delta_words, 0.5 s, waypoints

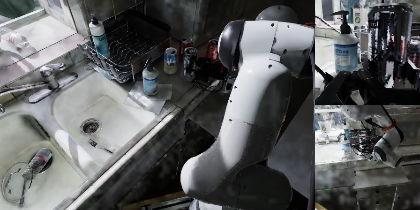R 132 609 722, -97 -5 22, 22 0 98, 57. Camera 709, -1 77 63, 100 1 0

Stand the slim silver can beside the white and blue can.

R right 2 down 22 tipaway 0 close 1
